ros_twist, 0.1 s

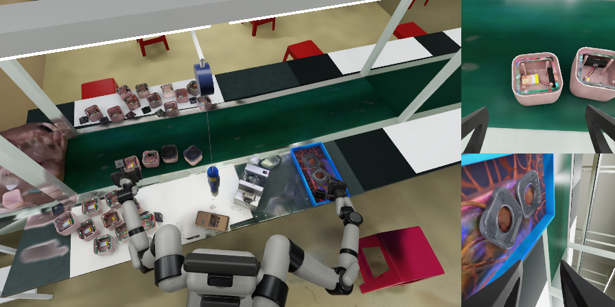R 498 -490 152, 90 14 -42, 41 8 91, 35. L 471 539 123, 76 32 -56, 39 -92 0, 88. Camera -82 -20 1304, 51 3 -86, 8 -100 2

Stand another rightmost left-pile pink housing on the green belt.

right_twist: {linear: {x: 0.000, y: 0.000, z: 0.000}, angular: {x: 0.00, y: 0.00, z: 0.00}}
right_gripper: {position: 0.036}
left_twist: {linear: {x: 0.004, y: -0.002, z: -0.006}, angular: {x: 0.00, y: 0.00, z: 0.00}}
left_gripper: {position: 0.090}
